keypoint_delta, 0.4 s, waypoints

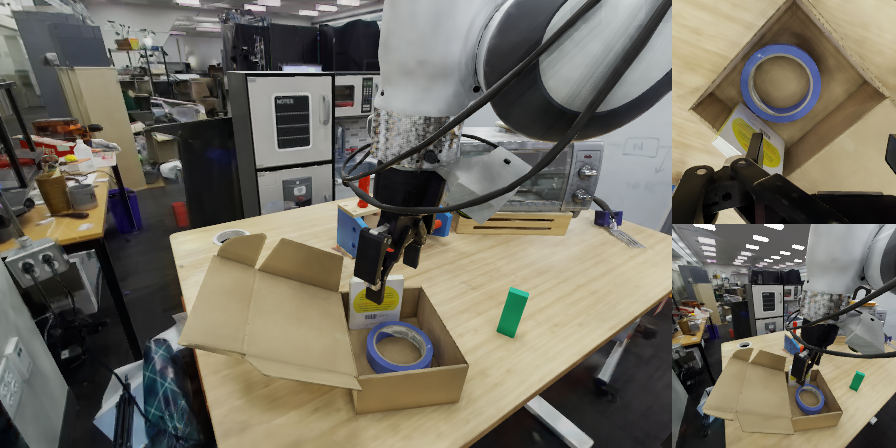R 79 256 342, -1 100 4, -62 2 -78, 84. Camera 422, 1 45 89, 100 -2 0

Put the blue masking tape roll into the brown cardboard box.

R499499497503504490506499488
